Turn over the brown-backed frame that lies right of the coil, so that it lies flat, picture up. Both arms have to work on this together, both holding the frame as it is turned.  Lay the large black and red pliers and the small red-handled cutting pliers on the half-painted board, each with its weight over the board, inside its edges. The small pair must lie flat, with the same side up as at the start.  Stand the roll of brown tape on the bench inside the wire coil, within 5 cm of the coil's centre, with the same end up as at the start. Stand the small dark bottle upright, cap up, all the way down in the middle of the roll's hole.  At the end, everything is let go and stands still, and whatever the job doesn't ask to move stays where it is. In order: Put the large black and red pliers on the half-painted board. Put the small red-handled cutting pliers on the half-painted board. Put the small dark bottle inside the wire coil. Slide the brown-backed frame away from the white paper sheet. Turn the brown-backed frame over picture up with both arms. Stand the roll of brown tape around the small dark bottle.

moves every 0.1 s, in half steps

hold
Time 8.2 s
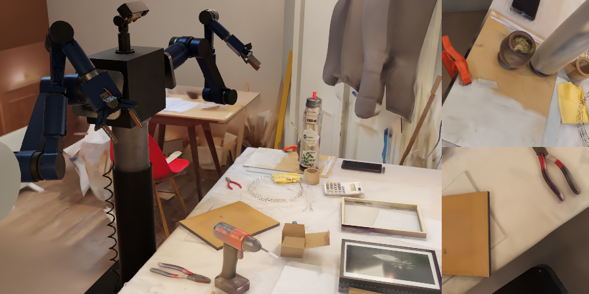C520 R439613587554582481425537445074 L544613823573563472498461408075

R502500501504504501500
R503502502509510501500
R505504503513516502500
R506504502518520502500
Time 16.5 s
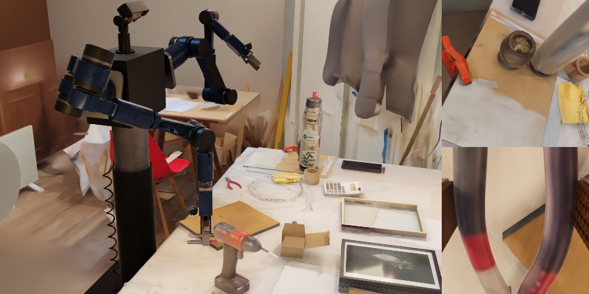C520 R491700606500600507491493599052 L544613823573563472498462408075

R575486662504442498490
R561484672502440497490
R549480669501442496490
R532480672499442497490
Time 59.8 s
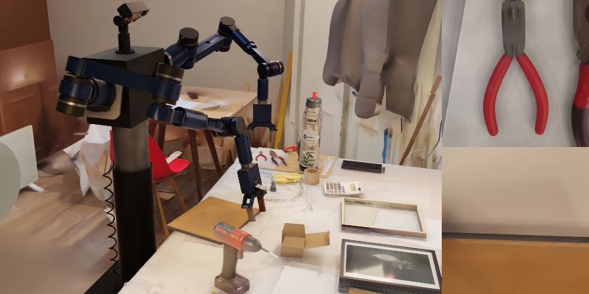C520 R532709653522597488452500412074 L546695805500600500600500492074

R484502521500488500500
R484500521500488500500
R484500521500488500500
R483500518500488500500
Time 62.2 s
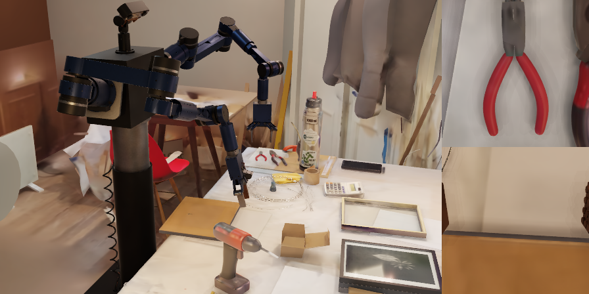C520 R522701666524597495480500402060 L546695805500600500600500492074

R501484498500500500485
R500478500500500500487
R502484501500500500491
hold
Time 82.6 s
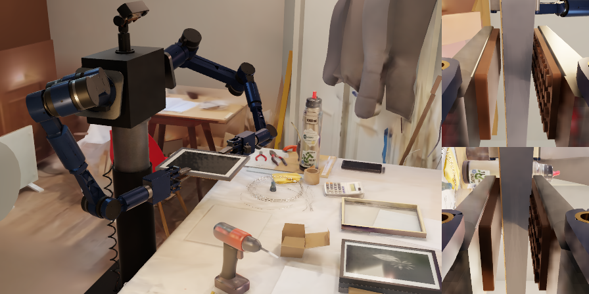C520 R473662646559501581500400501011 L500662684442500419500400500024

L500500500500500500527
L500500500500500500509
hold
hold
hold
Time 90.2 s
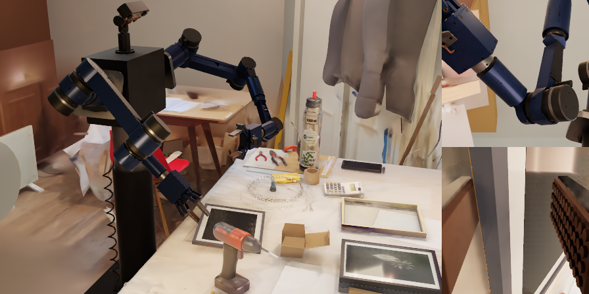C520 R487702640570562464564423491034 L507658694441500419500400500074

R492498504
R484500506
R482500505
R480500508
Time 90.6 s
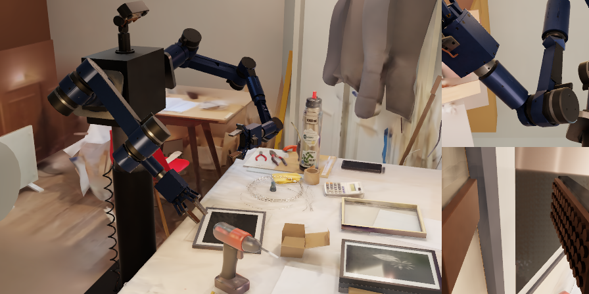C520 R484702641570562464564423491034 L507658694441500419500400500074

R479500510
R479496510
R480494508
R486496507
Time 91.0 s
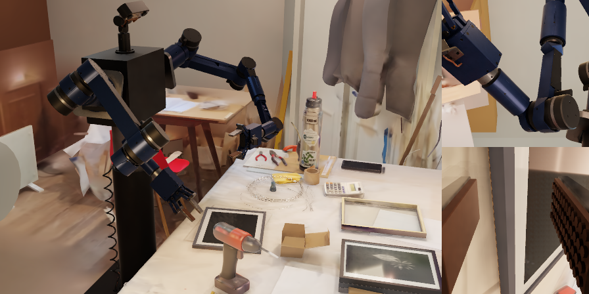C520 R480701643570562464564424491034 L507658694441500419500400500074

R487490506500500500510
R486482507500500500510
R487478508500500500521
R491476506500500500516
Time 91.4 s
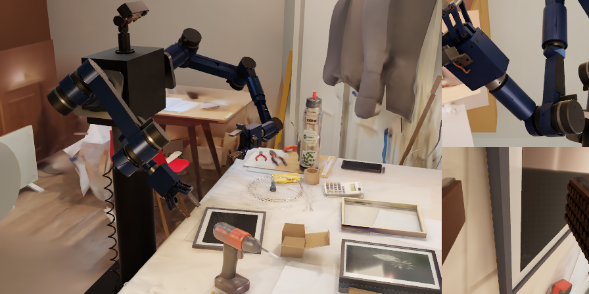C520 R478697644570562464563423491051 L507658694441500419500400500074

R492474504500500500528
R493474503500500500520
R499486502500500500513
R502496501
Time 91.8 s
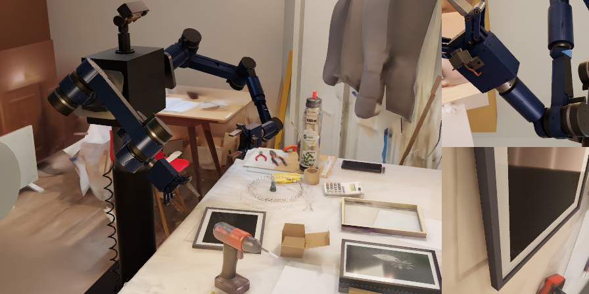C520 R477693645570562464563423491074 L507657694441500419500400500074

hold
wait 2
L504500498500498500500
L514502486501494498500
L529502471502488497500
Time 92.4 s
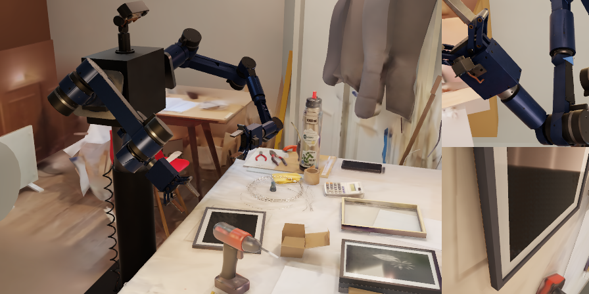C520 R477693645570562464563423491074 L510658691444502417499400499074

L541500460503484495500
L553500449506480492500
L565500442507476490500
L575500437507474490500
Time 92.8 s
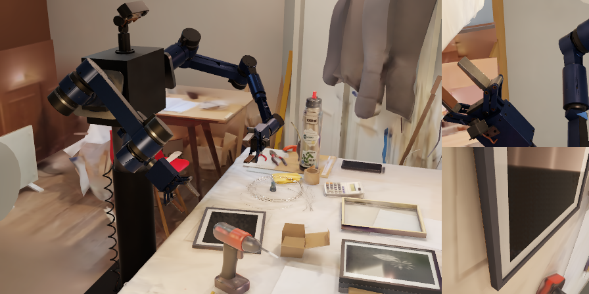C520 R477693645570562464563423491074 L523659680459509409493400493074

L585502437509472489500
L593502439511468491500
L597504444514466490500
L600504451516466491500
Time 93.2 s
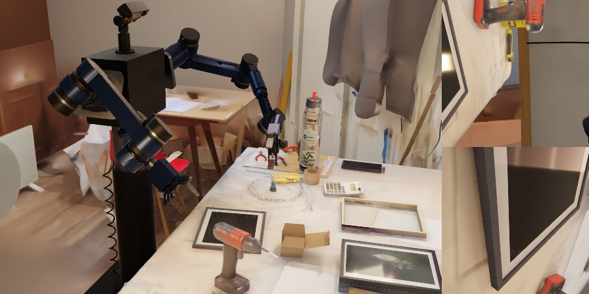C520 R477693645570562464563423491074 L544660667485520403489402481074

L600508461518466491500
L596512470522466493500
L590512480522468496500
L584516493524470497500
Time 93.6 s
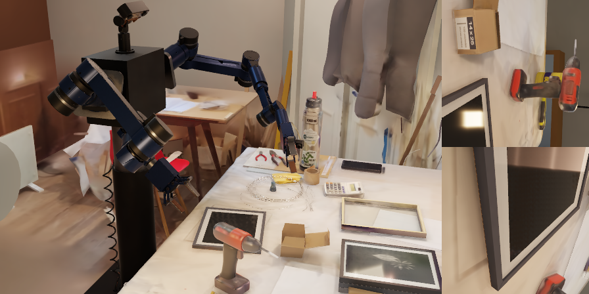C520 R477693645570562464563423491074 L565664662510537408492408462074

L575516502527470496500
L563518513528472497500
L551520522527476499500
L541520529526478501500
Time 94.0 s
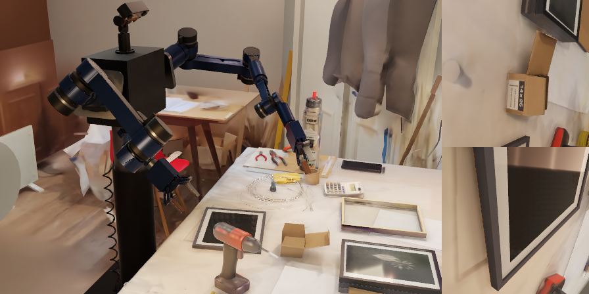C520 R477693645570562464563423491074 L579669667530555422500418442074

L531520537529480500500
L519516539528482502500
L511514541525484502500
L505512539524486504500
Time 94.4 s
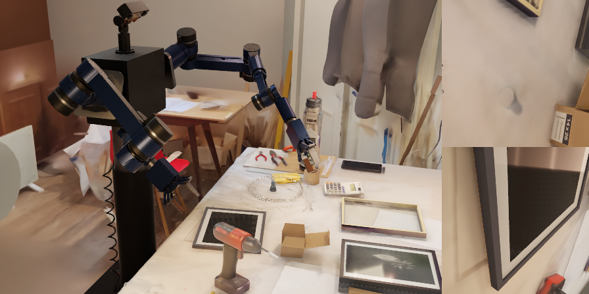C520 R477693645570562464563423491074 L583673676538571440511432427074

L499510538522490503500
L497508534518492502500
L496506528515494503500
L497502519512496501500
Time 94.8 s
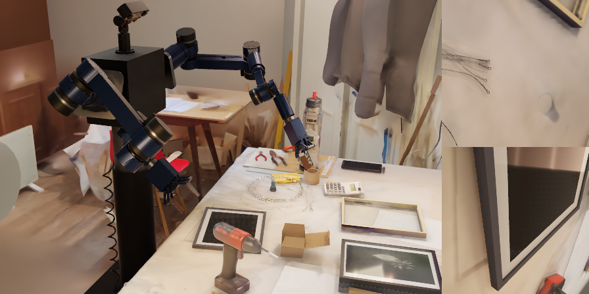C520 R477693645570562464563423491074 L583675683540578452516443419074

L498500511506498499500
hold
hold
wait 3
L512506511503496502500
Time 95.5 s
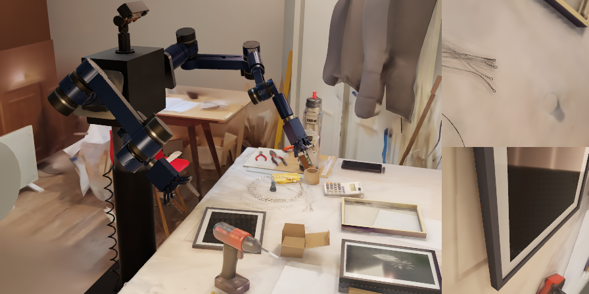C520 R477693645570562464563423491074 L583675684540579454517445418074

L537524542514484504500
L560540576526470505500
L563548607535462509500
L549548629539456514500
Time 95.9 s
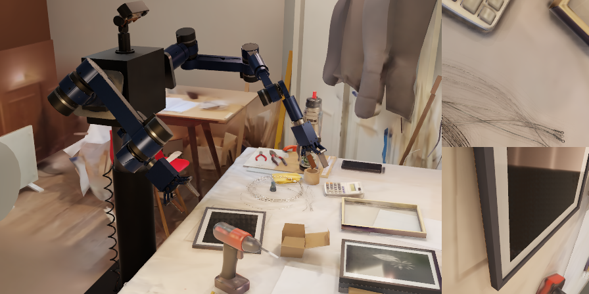C520 R477693645570562464563423491074 L595684705543589484541465416074

L530538640541454518500
L497528628537460520500
L476516609532464521500
L468508584524472518500
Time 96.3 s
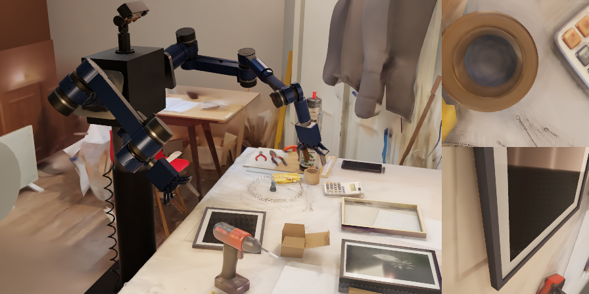C520 R477693645570562464563423491074 L594690732528594520567495426074

L478500548514484512500
L493500514504494505500
hold
hold
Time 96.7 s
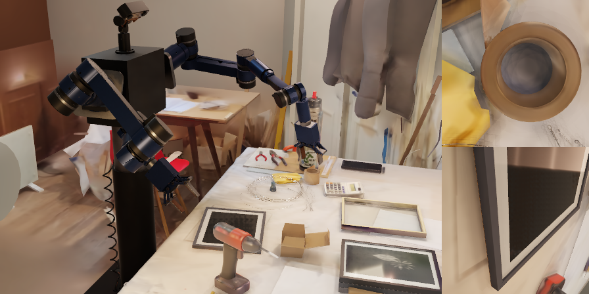C520 R477693645570562464563423491074 L592690735524594525571501430074

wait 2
L499508494498504503500
L501516488494508506500
L502520489494506506500
L500522493496506507500
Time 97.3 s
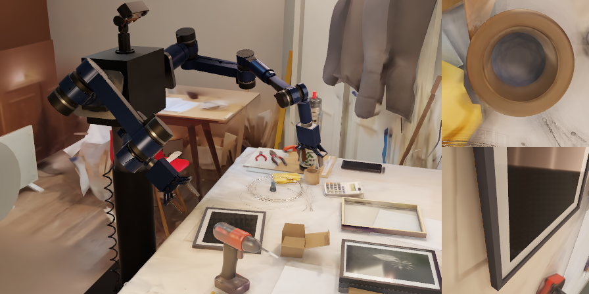C520 R477693645570562464563423491074 L592693733521596520568501426074

L500522493497504505500
L499522494496504502500
L499522497
L500522500
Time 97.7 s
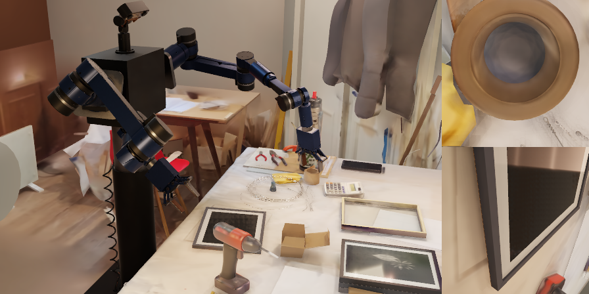C520 R477693645570562464563423491074 L592697732520596517566500425074

L500522500
L497524501
L499522502
L500520500
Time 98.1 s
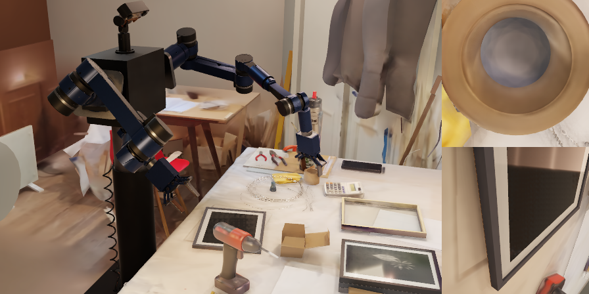C520 R477693645570562464563423491074 L592702732520597517566500425074

L500516500
L500514500
L500508500500500500460
L498502499499500502460
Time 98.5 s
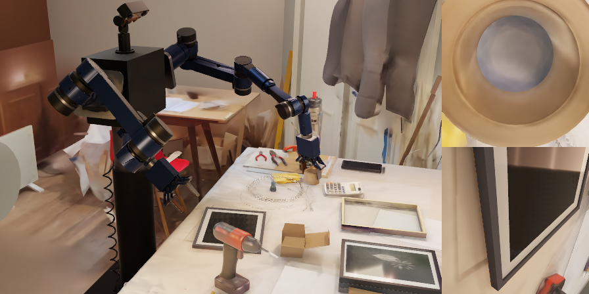C520 R477693645570562464563423491074 L592704732520597517566500425064

L500500500500500500460
L500500500500500500460
L500498500500500500460
L500500500500500500460
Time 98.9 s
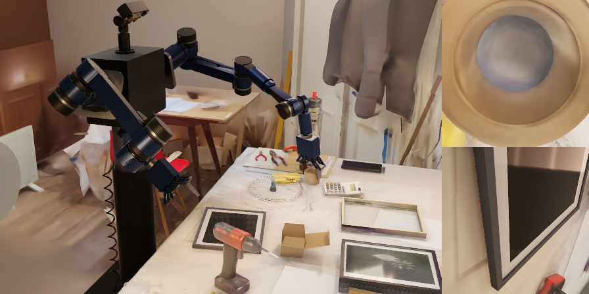C520 R477693645570562464563423491074 L592704732520597517566500425062

L500496500
L500490500
L500482500
L500476500
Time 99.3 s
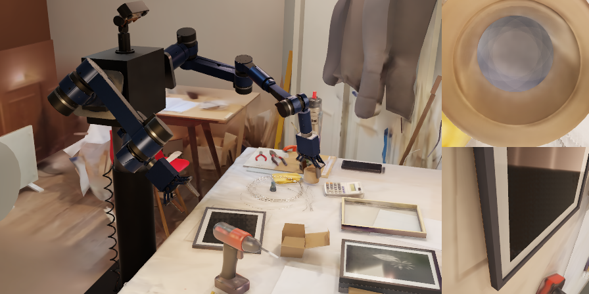C520 R477693645570562464563423491074 L592702732519597517565501424062

L502472501
L501474498
L503476499
L500474500
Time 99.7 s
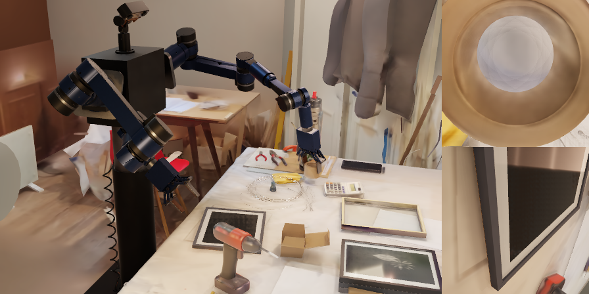C520 R477693645570562464563423491074 L592697732519597517565500424062

L500474500
L503474499
L503474499
L500474500
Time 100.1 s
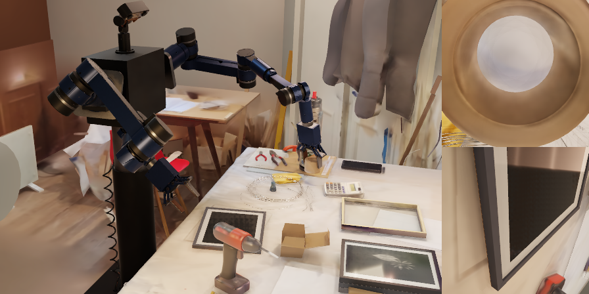C520 R477693645570562464563423491074 L592691732519597517566500424062

L500486500
hold
hold
hold
L496500495500502500490
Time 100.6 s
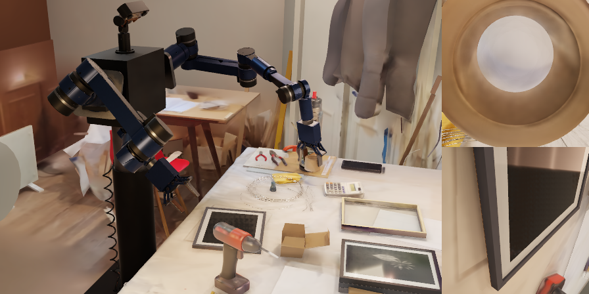C520 R477693645570562464563423491074 L592690732520597517565500424063

L482502483502512501490
L463504468502524501490
L448504458501534498490
L429504451501542498490
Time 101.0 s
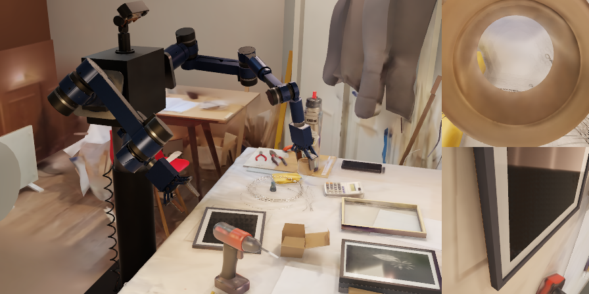C520 R477693645570562464563423491074 L582691725522596514549501413063

L419502451502546501490
L408502454500548500490
L404500460500548500490
L403500469499544502490
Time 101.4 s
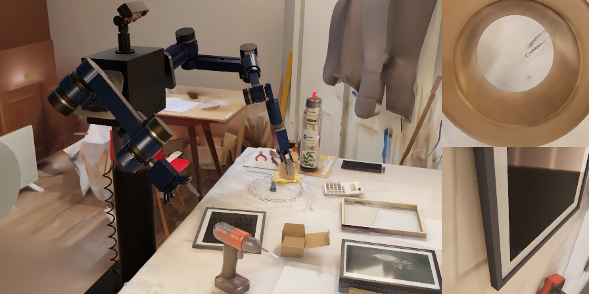C520 R477693645570562464563423491074 L562691715525597505515501401063

L416498478499538502490
L432500486500530500490
L459498492500516500490
L485500497
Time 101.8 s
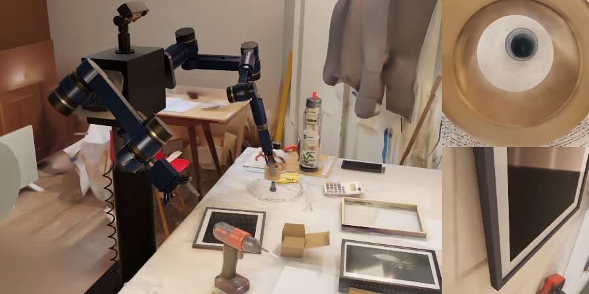C520 R477693645570562464563423491074 L550691713525597500498501400063

L498500499
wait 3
L503504499
L505508496
L503510495
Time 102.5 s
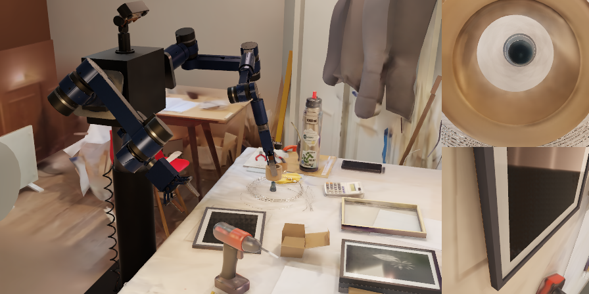C520 R477693645570562464563423491074 L551691712526597500497501400063

L502508497
L501508498
L501508498
L500508500
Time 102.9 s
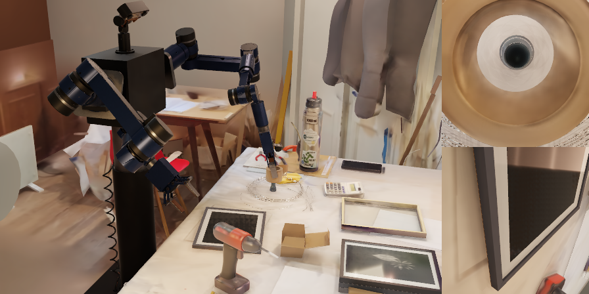C520 R477693645570562464563423491074 L552693712526597500497501400063

L500508500
L500506500
L498506499
L500504500
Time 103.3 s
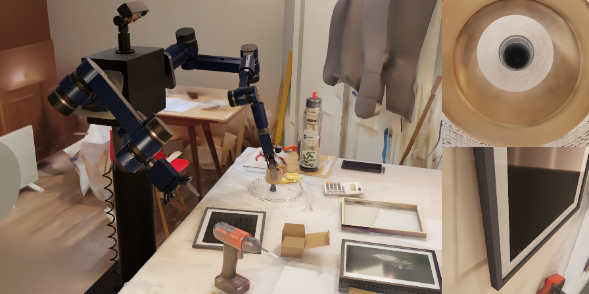C520 R477693645570562464563423491074 L552694712526597500497501400063

L500504500
L500504500
L500504500
L500504500
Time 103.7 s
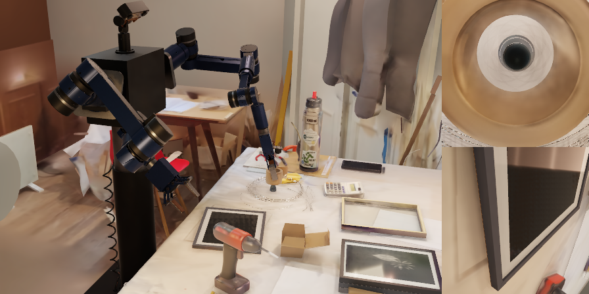C520 R477693645570562464563423491074 L552695712526597500497501400063

L500506500
L500506500
L500504500
L500504500
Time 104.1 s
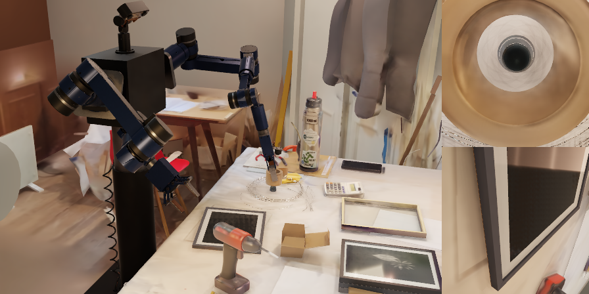C520 R477693645570562464563423491074 L552696711526597500497501400063

L500506500
L500504500
hold
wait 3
L498506499
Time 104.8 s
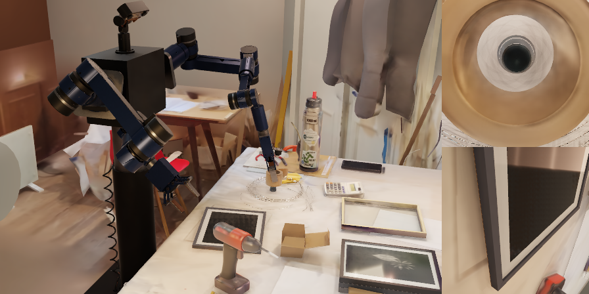C520 R477693645570562464563423491074 L552697711526597500497501400063

L496514499
L497516501
L500516500
L500516500
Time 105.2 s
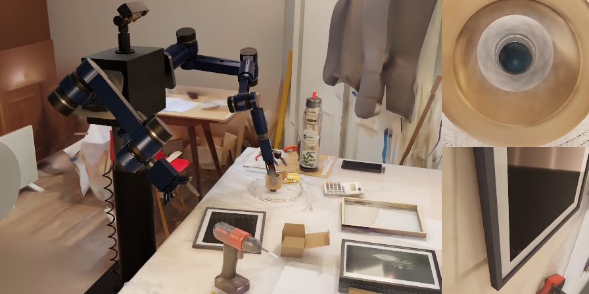C520 R477693645570562464563423491074 L551700711526597500497501400063

L499516502
L500514500
L500512500
L500508500
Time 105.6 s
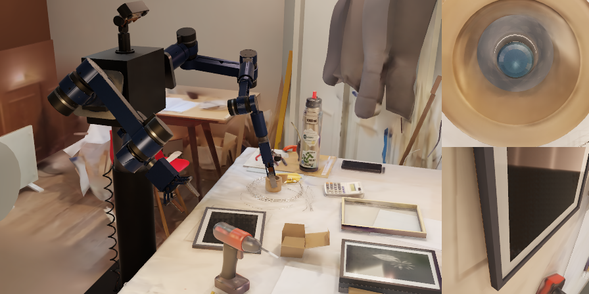C520 R477693645570562464563423491074 L551703711526597500497501400063

L498504499
L500502500500500500514
L500502500500500500514
L500500500500500500513
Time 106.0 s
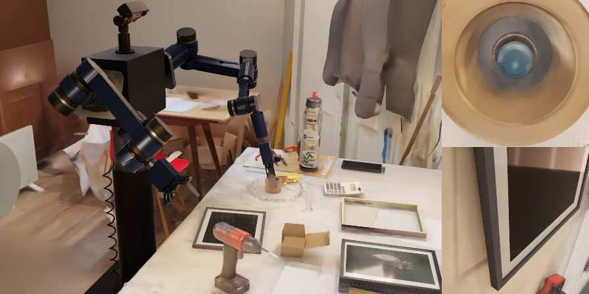C520 R477693645570562464563423491074 L551703711526597500497501400072

L500500500500500500506
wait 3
L499494502
L500486500
L500482500
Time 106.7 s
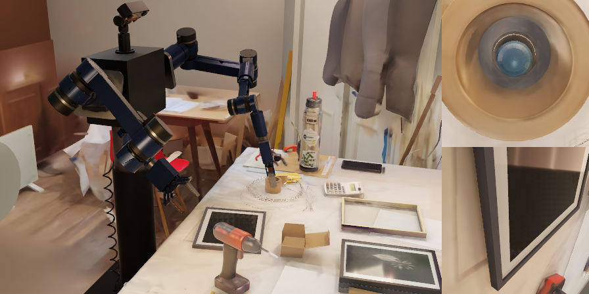C520 R477693645570562464563423491074 L551702711526597500497501400074

L500476500
L500476500
L501478498
L503478499
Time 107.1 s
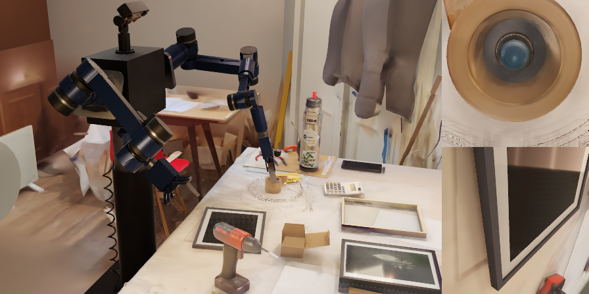C520 R477693645570562464563423491074 L551697711526597500497501400074

L501476498
L500476500
L500476500
L503486499
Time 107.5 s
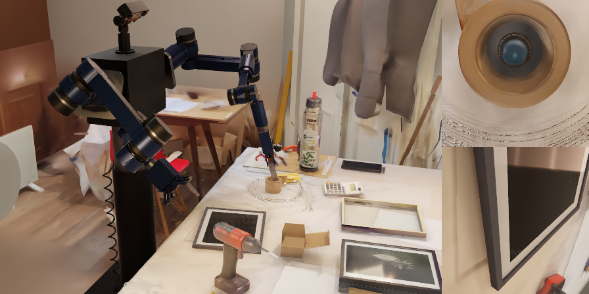C520 R477693645570562464563423491074 L551692711526597500497501400074

L501496498
hold
hold
L491472499
L469414496
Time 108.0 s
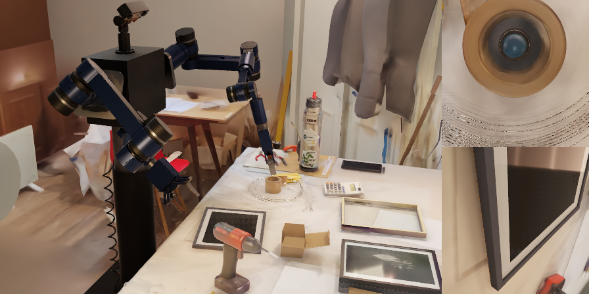C520 R477693645570562464563423491074 L549687711525597501497501400074

L451372498
L460396502
L484452502
L498490499
